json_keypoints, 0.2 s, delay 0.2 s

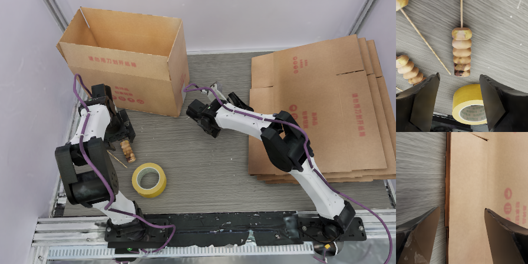R 404 -60 74, 71 -57 -42, -5 -63 78, 63. L 288 379 83, 20 12 -97, 44 -90 -2, 56. Camera -148 64 963, 47 4 -88, 0 -100 -5
{"right": {"points": [319.3, 8.0, 123.5, 406.4, -34.1, 41.3, 402.5, -86.3, 105.7]}, "left": {"points": [263.8, 364.9, 200.0, 304.5, 344.9, 82.7, 270.9, 412.6, 83.8]}}

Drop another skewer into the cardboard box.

{"right": {"points": [319.3, 8.0, 123.3, 406.5, -34.2, 41.2, 402.5, -86.3, 105.8]}, "left": {"points": [262.8, 363.0, 157.8, 305.8, 344.0, 41.2, 271.1, 411.1, 41.9]}}
